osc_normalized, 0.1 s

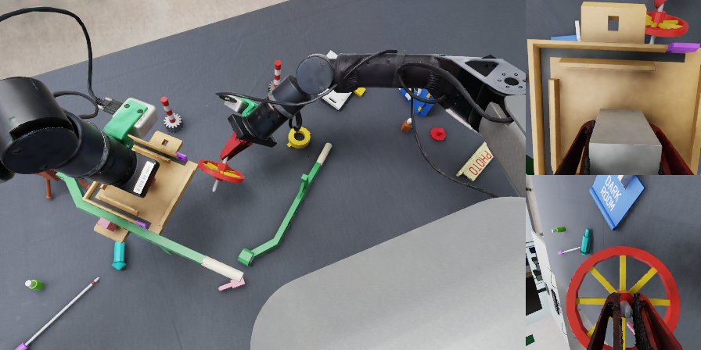R 497 7 134, -6 77 -63, 1 -63 -78, 6. L 446 161 277, 17 -18 -97, -73 -68 0, 32. Camera 169 79 783, 37 -16 -91, -40 -92 0

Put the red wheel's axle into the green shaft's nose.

[0.077, -0.002, 0.121, 0.139, 0.138, -0.060, 1.00, -0.049, -0.075, 0.046, 0.023, 0.031, -0.089, 1.00]
